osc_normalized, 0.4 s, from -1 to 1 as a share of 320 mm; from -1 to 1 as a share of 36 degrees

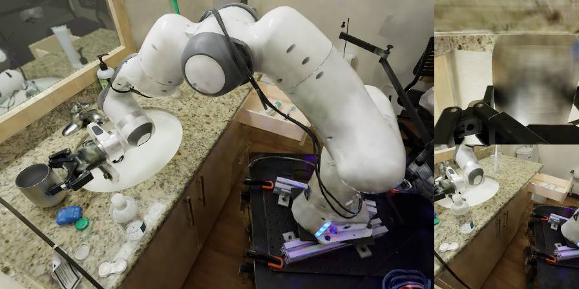R -20 764 70, -77 64 5, -64 -77 0, 88. Camera -356 276 608, 68 4 -73, 6 -100 0

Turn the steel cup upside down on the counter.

[-0.013, 0.012, 0.000, 0.000, 0.000, 0.000, -0.99]
